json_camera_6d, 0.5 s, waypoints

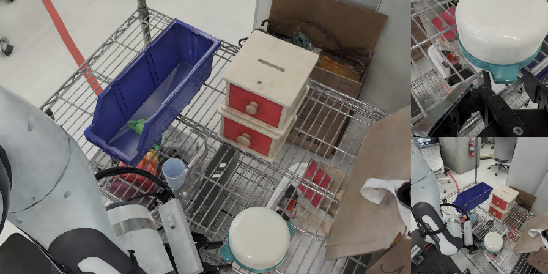R 32 242 909, 74 10 66, 34 79 -50, 46. Camera 907, 0 -53 -85
{"arm": {"position": [0.032, 0.242, 0.909], "rotation": [0.576, -0.601, -0.555, 0.343, 0.793, -0.503], "gripper": 0.046}}

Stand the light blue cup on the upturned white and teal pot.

{"arm": {"position": [0.015, 0.236, 0.891], "rotation": [0.586, -0.592, -0.553, 0.334, 0.798, -0.501], "gripper": 0.049}}
